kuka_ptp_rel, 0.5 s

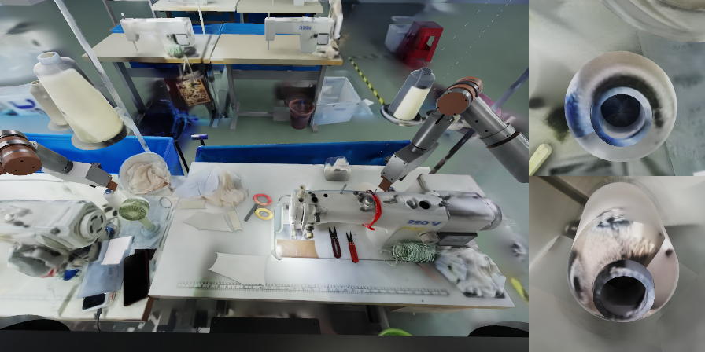R joints -43 41 59 -99 66 114 10, 581 -405 173, 0 0 -100, 54 -84 0, 72. L joints 42 18 -27 -104 -66 65 -36, 597 573 116, 28 -5 -96, -17 -99 0, 69. Torso joints 547. Base. Head 0 50. Camera 156 4 716, 63 1 -78, 1 -100 0

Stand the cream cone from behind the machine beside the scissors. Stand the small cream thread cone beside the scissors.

R: PTP_REL {A1 -2.84, A2 0.01, A3 -0.78, A4 1.22, A5 -1.75, A6 -3.39, A7 -1.24}
R: GRIP(71.5)
L: PTP_REL {A1 1.96, A2 1.91, A3 1.70, A4 2.43, A5 2.06, A6 -3.03, A7 -0.27}
L: GRIP(68.7)
